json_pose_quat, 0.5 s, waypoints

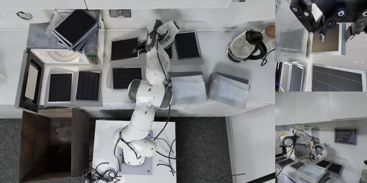R 608 4 94, -22 69 -69, 7 -69 -72, 51. Camera -14 3 1410, 25 -1 -97, 3 -100 2
{"arm": {"position": [0.608, 0.004, 0.094], "rotation": [0.383, -0.916, -0.076, 0.090], "gripper": 0.051}}

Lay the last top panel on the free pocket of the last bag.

{"arm": {"position": [0.610, -0.027, 0.047], "rotation": [0.384, -0.916, -0.075, 0.093], "gripper": 0.050}}
